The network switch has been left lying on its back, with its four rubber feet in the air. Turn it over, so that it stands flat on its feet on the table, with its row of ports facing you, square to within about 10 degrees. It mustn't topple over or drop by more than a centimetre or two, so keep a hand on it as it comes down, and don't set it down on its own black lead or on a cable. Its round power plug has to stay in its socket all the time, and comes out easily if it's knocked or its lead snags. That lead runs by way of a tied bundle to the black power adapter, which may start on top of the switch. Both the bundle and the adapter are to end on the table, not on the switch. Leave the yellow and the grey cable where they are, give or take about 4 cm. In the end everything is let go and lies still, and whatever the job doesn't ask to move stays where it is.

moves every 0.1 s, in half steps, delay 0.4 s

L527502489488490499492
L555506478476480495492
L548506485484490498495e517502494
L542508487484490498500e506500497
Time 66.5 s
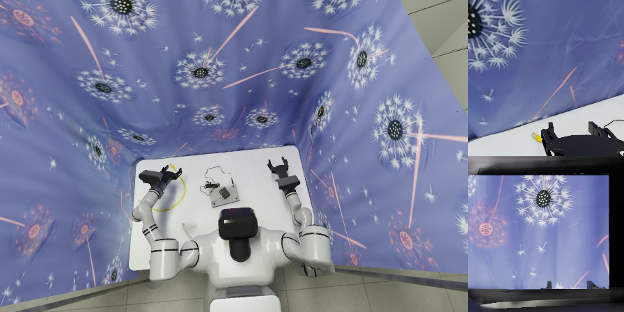C567 R554793371478526594597500523066e577753243 L421795360519559579597499477066e434756251

L541510475476480499500
L540506484484490498500
L544504489484490498500
L551510478476480497500e491498527
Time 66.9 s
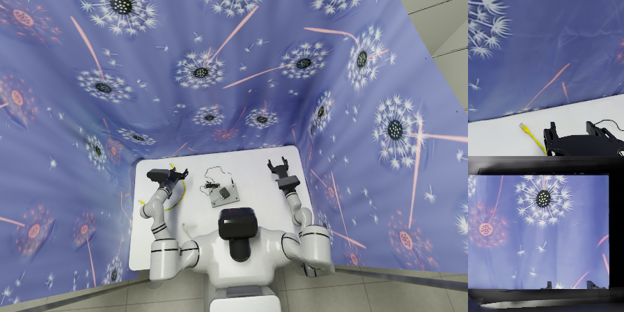C567 R554793371478526594597500523066e577753243 L429796357513568572599493488058e440757251

L543500491486492500500e480498520
L530504487484490502500
L547510479476482499500
L551502490486492496500e490494537
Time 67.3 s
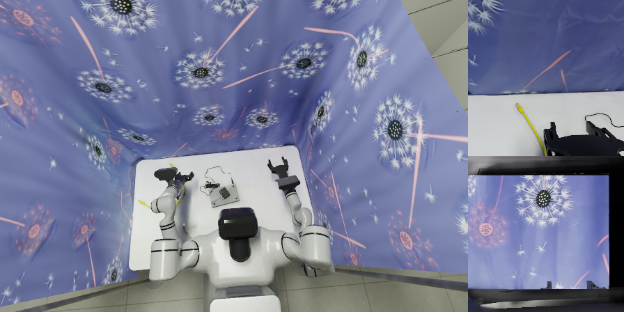C567 R554793371478526594597500523066e577753243 L439798352507578562599489503058e442757254

L542504489486490498500e495492542
L545512479476480499500
L546504489484492498500
L546504489484492498500e507486547
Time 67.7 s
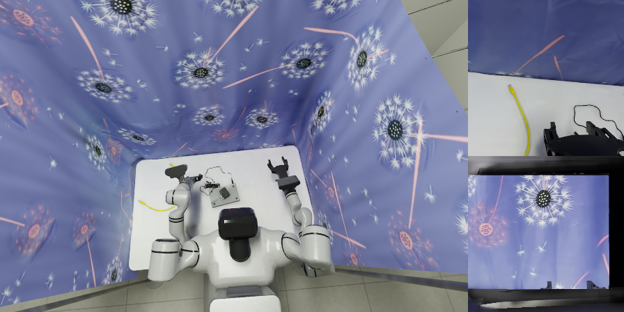C567 R554793371478526594597500523066e577753243 L448800349503586552598488514058e442756262

L555514478476480495500e507480563
L543504491486492498500
L540506488484492498500
L553516478476482497500
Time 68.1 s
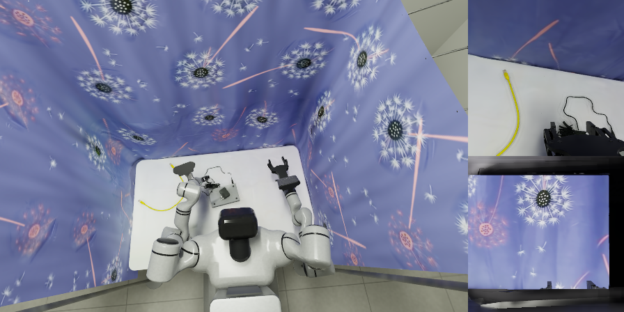C567 R554793371478526594597500523066e577753243 L456802346499592540596489527058e443754271

L550506488484492496500
L542506489486494496500
L542514483482486498500e512476538
L546510487484490498500e512476538
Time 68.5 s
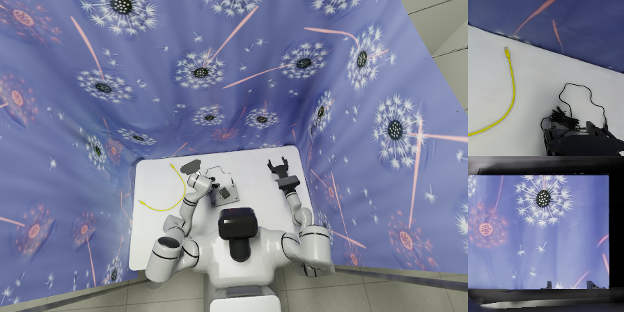C567 R554793371478526594597500523066e577753243 L465805342498597525591492540058e445751280

L523502497492496499500
L519502496494496499500
L521506494492492499500
L525506493492494497500e495482526
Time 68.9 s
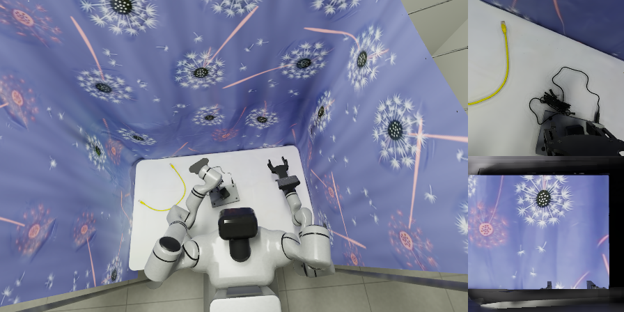C567 R554793371478526594597500523066e577753243 L475807338498599513587495549058e449747288

L521504494492496497500e485480526
L508502499494498499500
L510502499496496500500
L515504496496496500500
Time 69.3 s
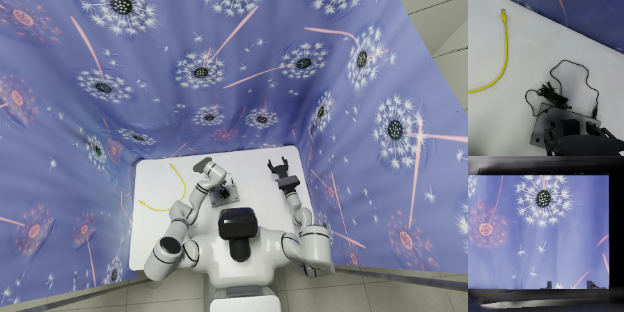C567 R554793371478526594597500523066e577753243 L479808337499600507584497553058e451744291

L517504494494498497500e490482519
L515502496496498498500e483480522
L500498504
hold
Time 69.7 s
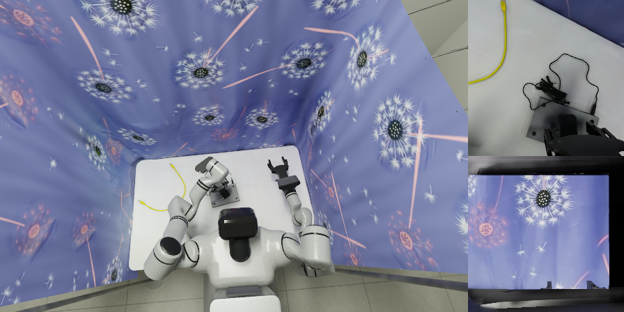C567 R554793371478526594597500523066e577753243 L482809336499600502583499556058e450741295

hold
hold
L502522498
L502542496
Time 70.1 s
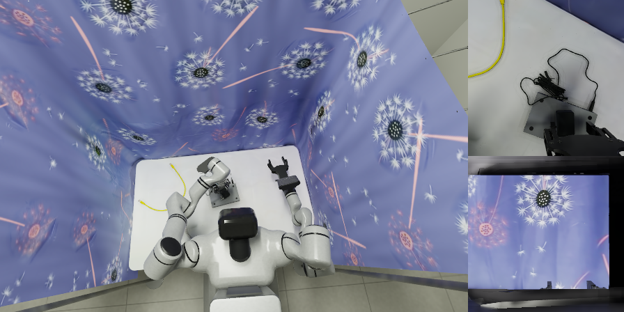C567 R554793371478526594597500523066e577753243 L484810335500600500582500557058e449739297

L503544492
L503526494e485492506
L502522496e483488512
L496520504
L498520502
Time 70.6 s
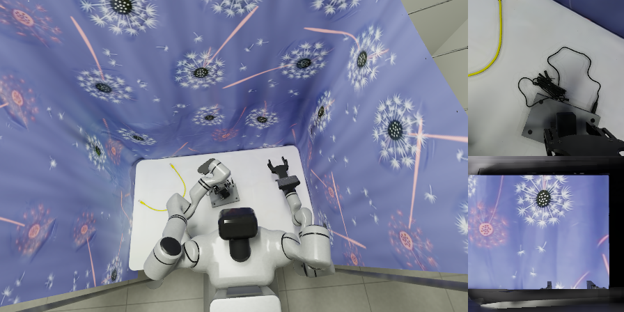C567 R554793371478526594597500523066e577753243 L484815335500600501582500557058e449740296

L498518498
L500516498e491488511
L500514498e488486515
L498510504
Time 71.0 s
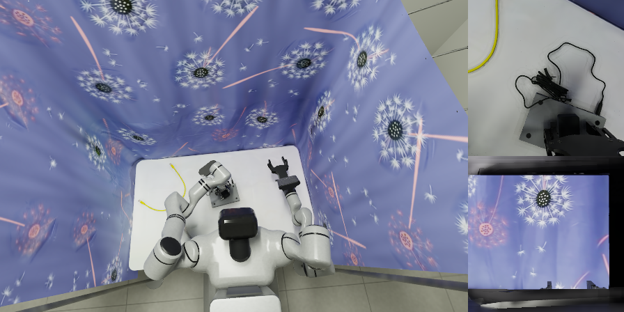C567 R554793371478526594597500523066e577753243 L485819335500600501582499557058e447740297

L498512502
L500510500
L502506498498500500470e495490509
L500502496498500500470e495490509
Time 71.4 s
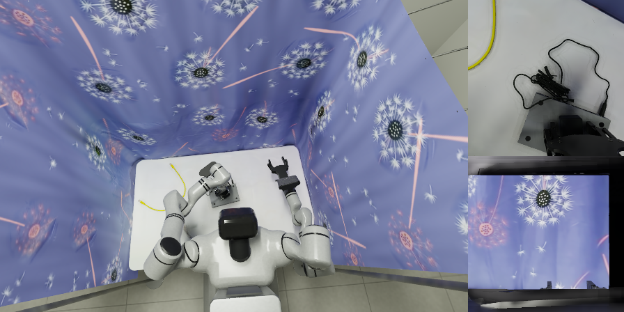C567 R554793371478526594597500523066e577753243 L485823334500600500582500557058e445738298

L498498504502500500482
L500500502500500500489
L498500500500500500489
L502500498500500500489
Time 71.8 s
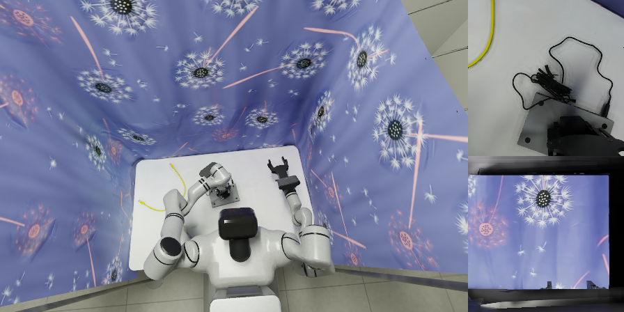C567 R554793371478526594597500523066e577753243 L485824334500600500582500557043e445738299

hold
hold
hold
hold
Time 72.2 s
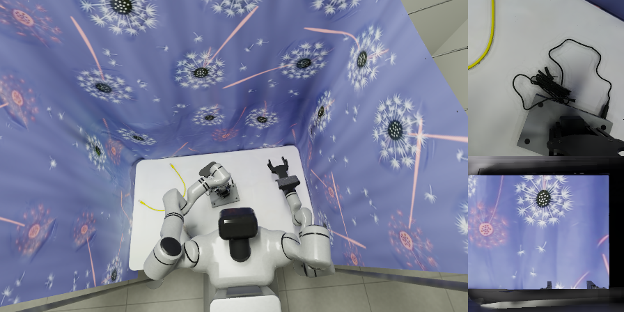C567 R554793371478526594597500523066e577753243 L484824335500600500582500557039e445737299

L496482498500508500490
L492466497500516500490
L476472501500526500490
L466482502500534500490
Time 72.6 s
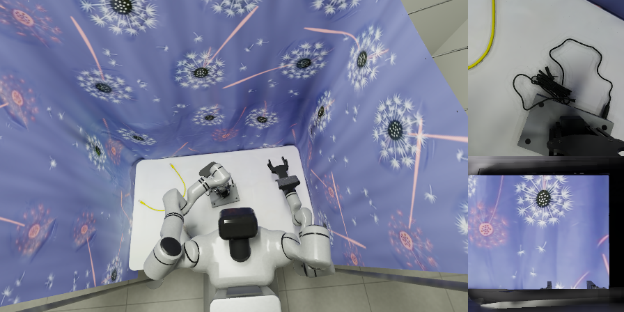C567 R554793371478526594597500523066e577753243 L484824334500600500582500557039e445737299

L458490499500534502490
L458492499502534502490e457482505
L460494497500534500490e457482503
L460494501500534500490
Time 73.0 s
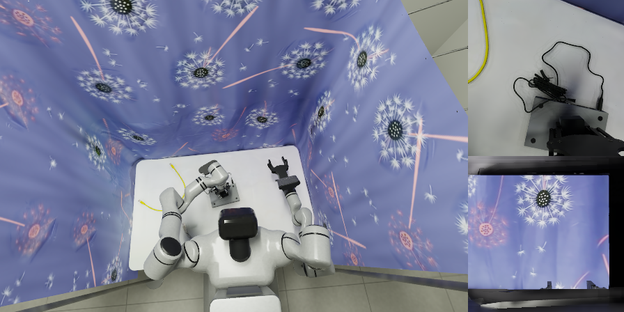C567 R554793371478526594597500523066e577753243 L483819334501600500590499543039e441735300

L462498502502534502490
L464500502500534500490
L465500506500534500490
L463502510502534500490
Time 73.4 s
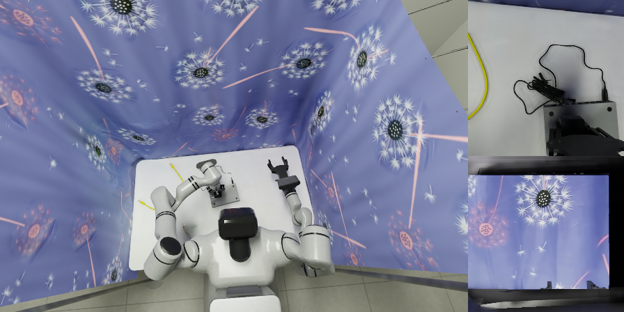C567 R554793371478526594597500523066e577753243 L475817333500600500599500516039e433733301

L464502512500534500490
L462502514500534502490
L464502516500534500490
L466502516500534500490
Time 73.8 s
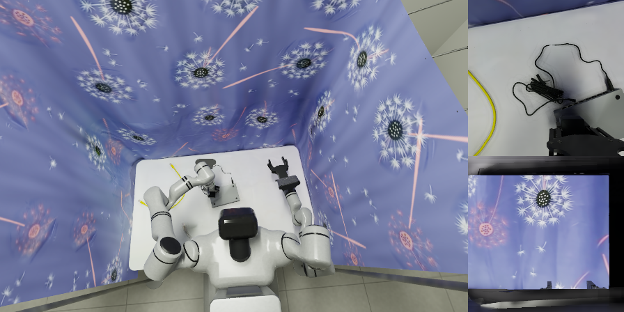C567 R554793371478526594597500523066e577753243 L469817334500600500599500488039e427731300

L466502516502534500490
L470504517502534500490
L472506517500534502490
L474506515500534502490
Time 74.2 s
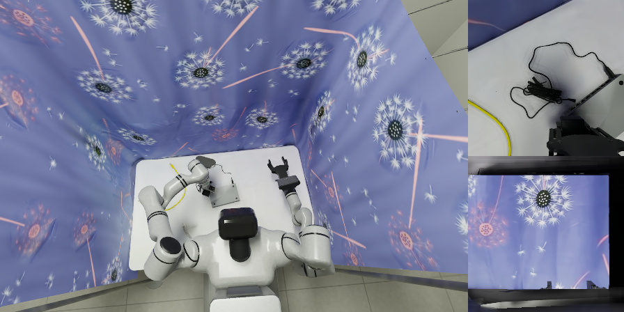C567 R554793371478526594597500523066e577753243 L462818336500600500592499460039e423728300

L482506518502534500490
L482510518500534500490
L484514520500536500490
L488516521500536500490
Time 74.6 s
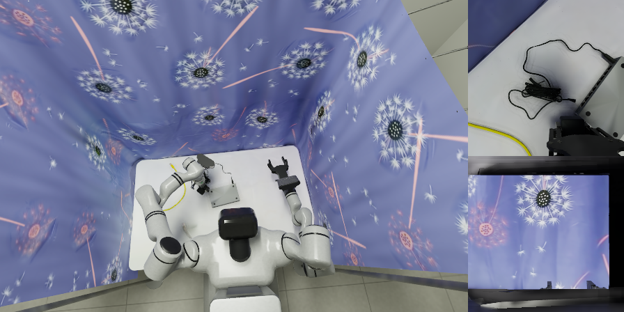C567 R554793371478526594597500523066e577753243 L457819339500600500577500436039e421726301

L492520515500532500490
L497522512500526498490e514512500
L497520508500520498490e512514497
L498512504500510500490
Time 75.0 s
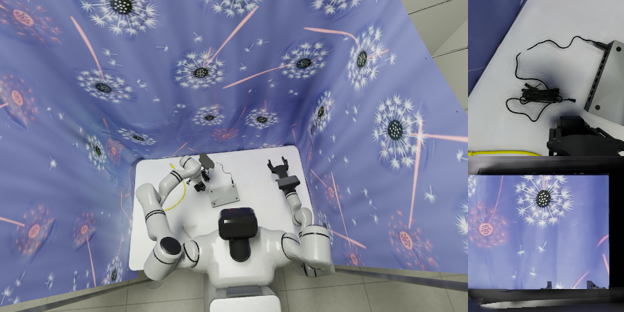C567 R554793371478526594597500523066e577753243 L453822342500600500559500419039e421725302

L500510500
L502512502502502500490
L500514502502504500490
L498514500
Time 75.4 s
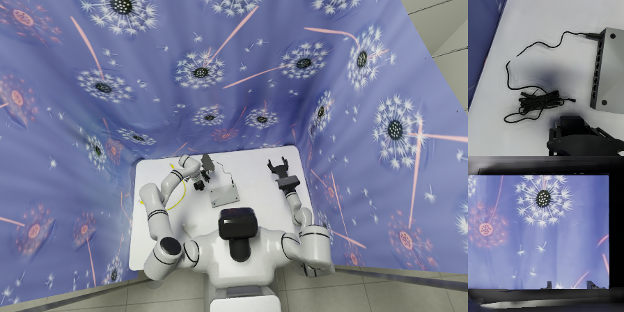C567 R554793371478526594597500523066e577753243 L451826345500600500540500408039e424726302

L498514498500504500490
L498512500
L498508500
L498504498
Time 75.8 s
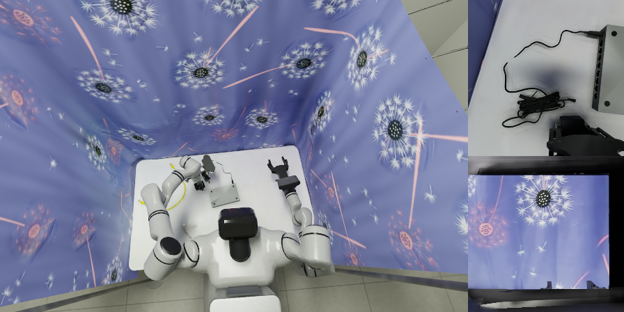C567 R554793371478526594597500523066e577753243 L452828345500600500538500408039e425727302

hold
hold
hold
hold
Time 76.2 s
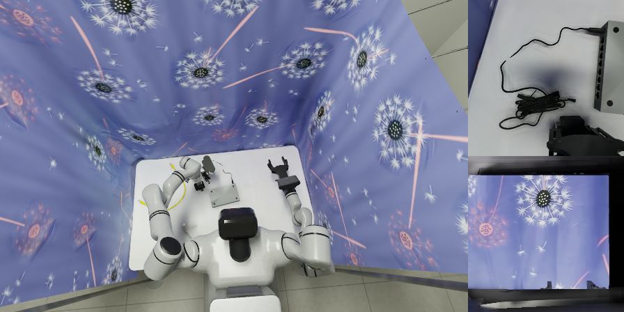C567 R554793371478526594597500523066e577753243 L451830345500600501537500407039e426728302

hold
hold
L500500502500500500514
L500500502500500500514
L500500500500500500510
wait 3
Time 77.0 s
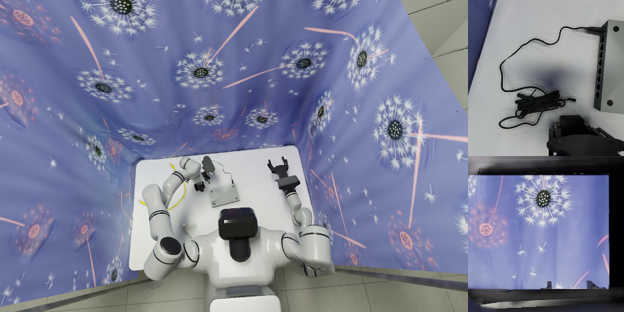C567 R554793371478526594597500523066e577753243 L451830345500600501536500407042e426728301

hold
L500470500498494498506
L500438500498490498506
L500444504501480494505
L502464500501470492500
L501478490497466492500
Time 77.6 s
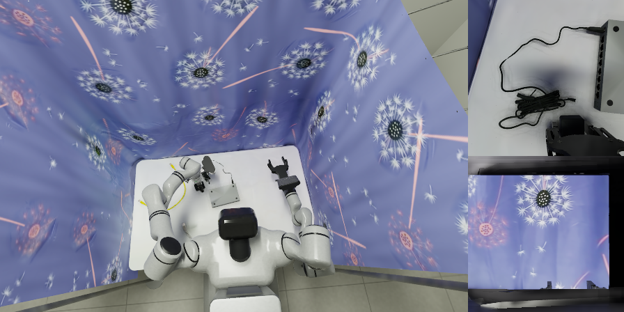C567 R554793371478526594597500523066e577753243 L452829344501600500537500407053e425728301

L505482491497466490500
L505486493499466490500
L505490491499468490500
L507490491499466490505
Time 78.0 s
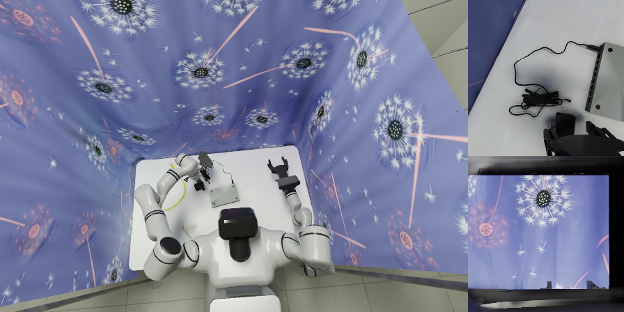C567 R554793371478526594597500523066e577753243 L453820344506600500553497415058e420725301

L507492493497466490505
L507492495499466490500
L507492493499466490500
L505496493499468490500
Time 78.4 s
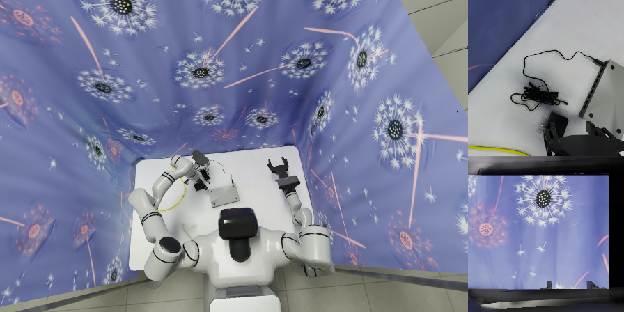C567 R554793371478526594597500523066e577753243 L456817343513599502572492431059e416726297

L505498494499466490500e489524469
L505500493499466490500e492526467
L510502487497468490500
L509502491499468490500
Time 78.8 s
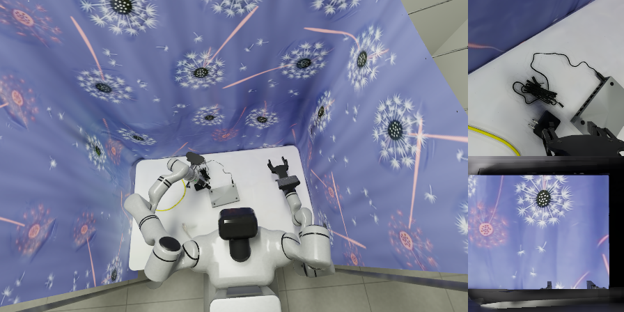C567 R554793371478526594597500523066e577753243 L459815342520598505586484452063e413728293

L509502493499468490500
L509504491499466490500
L511502493499466490500
L511502493499468490500
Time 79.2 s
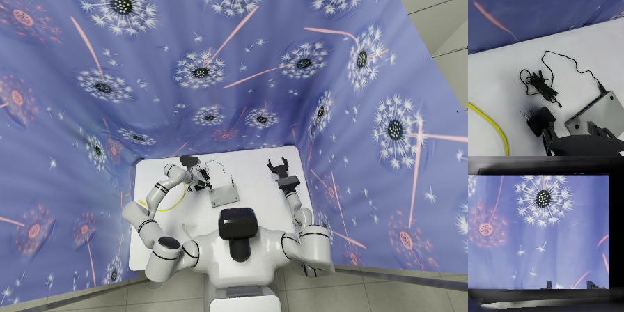C567 R554793371478526594597500523066e577753243 L460814341526596510594477475063e411732286

L509502493499468490500
L509504491499466490500
L509504493499466490500
L511506493499468488500
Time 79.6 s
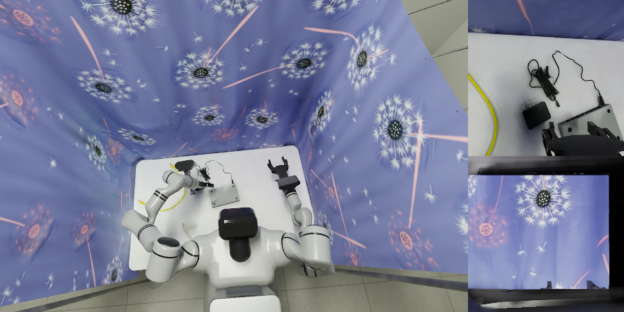C567 R554793371478526594597500523066e577753243 L462814339529594517595470500063e410737280

L511506493499466488500
L509506491497466490500e527532457
L511506493499468490500
L509506493499482494500
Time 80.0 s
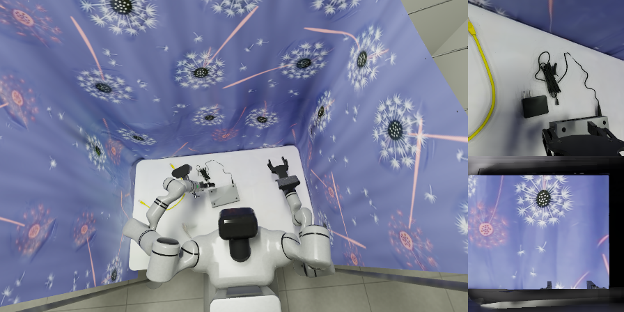C567 R554793371478526594597500523066e577753243 L464815338531592523591464521063e411741273

L503502494
hold
hold
hold
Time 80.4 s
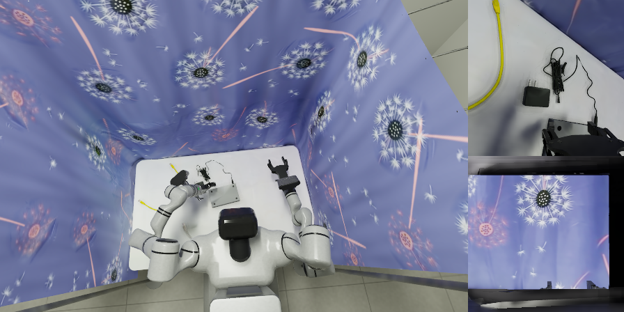C567 R554793371478526594597500523066e577753243 L466816337532590531579457544063e415747265

hold
R502500502e500500502
R503498508500502500500e503502506
R506498519500506502500e504504515
R507500527498508504500e507504523
R508504533495508506500e511506531
R508506537494508503500e512506538
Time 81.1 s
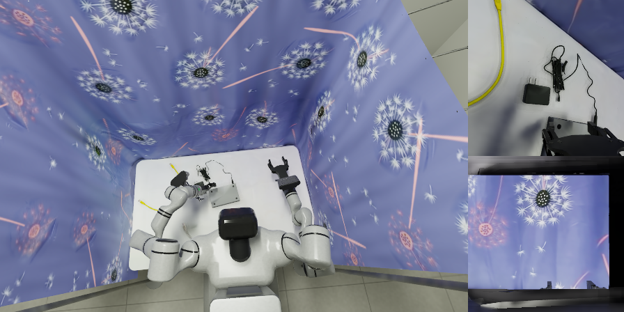C567 R555793372478526594597500523066e578753243 L467816337532590531579457544063e416747264

R506512539492510503500e511506544
R495518540487508505500e510504550
R488526537484506502500e510504555
R476534532477504505500e507502559
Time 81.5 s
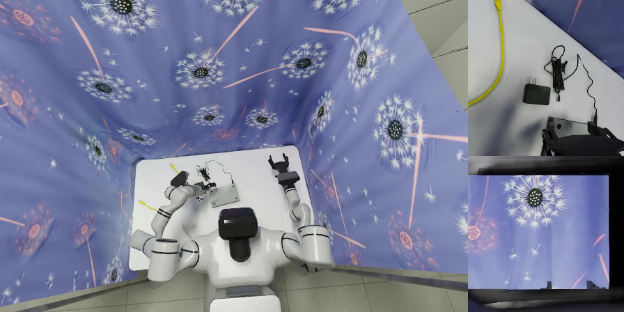C567 R557793377483528594599502517066e579754248 L467816337532590531578457544063e416747264

R463542524473500503500e505500563
R450546514471498505500e504496567
R437550503468492500500e502492569
R425550489464486500500e498490570
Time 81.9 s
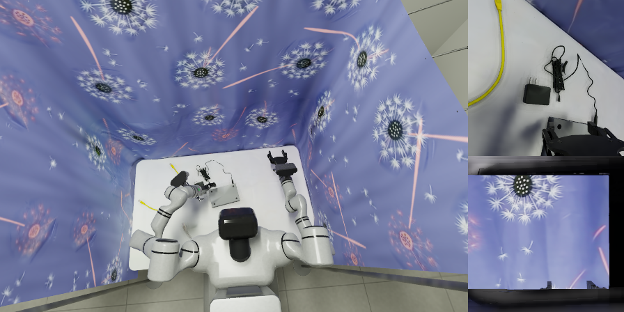C567 R556798385488538592599506511066e581754258 L467816337532590531579457544063e416747264

R414548474462480500500e494486570
R408542457462476498500e492484568
R406534443462472496500e488480567
R407526431462466494500e487478565
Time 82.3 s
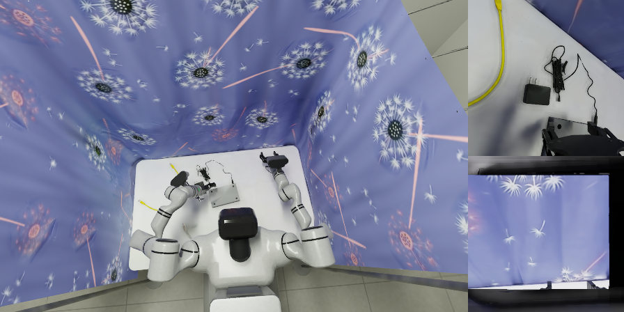C567 R544809386484558580599510513066e581753272 L467816337532590531579457544063e416747264

R413516420462464494500e485476561
R421506413466464494500e483474556
R432496410468462494500e482474550
R446490409470462495500e481474546
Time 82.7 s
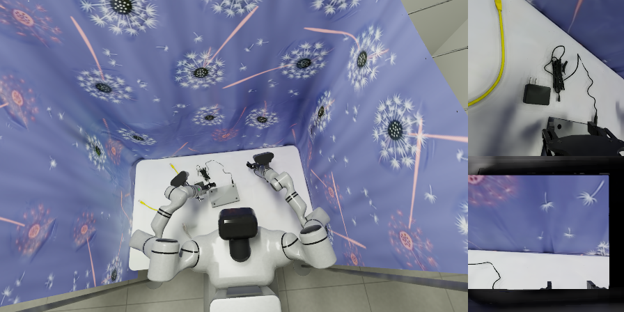C567 R525818375472578556595513528066e579750285 L467816337532590531579457544063e416747264

R455482414474466495500e483476540
R467480422478468496500e484476534
R477480433482472496500e485480528
R486484448486478496500e487482523
